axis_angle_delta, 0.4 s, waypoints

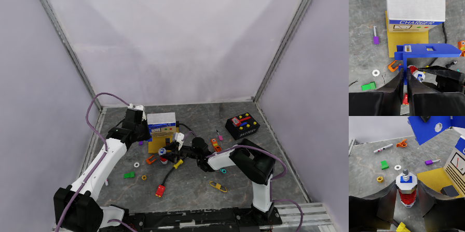R 295 112 129, 24 97 -4, 97 -24 -3, 41. L 349 186 219, 68 -19 -71, -2 -97 24, 6. Camera -123 67 893, 65 -2 -76, -5 -100 -2

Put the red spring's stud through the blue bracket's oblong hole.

right position: -0.2 0.6 0.0; rotation: 0.12 0.03 0.99 17.8; gripper: 0.0
left position: 0.0 0.0 0.0; gripper: 0.0
